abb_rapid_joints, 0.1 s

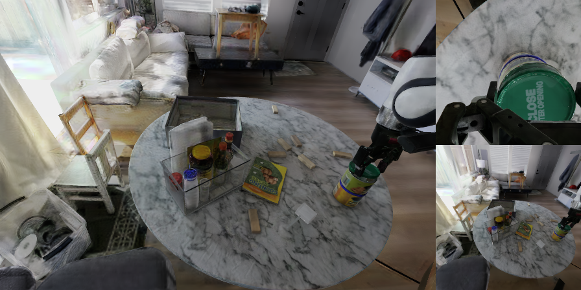R joints -21 3 -4 -135 1 131 -2, 422 -202 142, -13 6 -99, 42 91 0, 86. Camera 396 480 596, 56 -53 -63, -64 -77 7
MoveAbsJ [-21.2,2.9,-4.4,-135.0,1.3,130.8,-2.4], vmax, fine, tool0;
g_MoveTo 85.7;

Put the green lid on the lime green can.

MoveAbsJ [-21.2,2.3,-4.4,-137.2,1.6,134.2,-2.6], vmax, fine, tool0;
g_MoveTo 45.4;
